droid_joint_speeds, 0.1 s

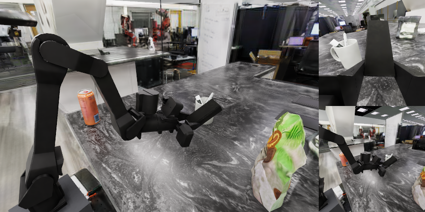R joints -13 110 34 64 15 11, 438 -145 88, 86 -47 -19, -49 -86 -13, 43. Camera 10 -374 388, 66 60 -45, 66 -75 -4

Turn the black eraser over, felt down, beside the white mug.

[0.39, 0.17, 0.78, -0.67, -0.51, -0.77, 0.56]
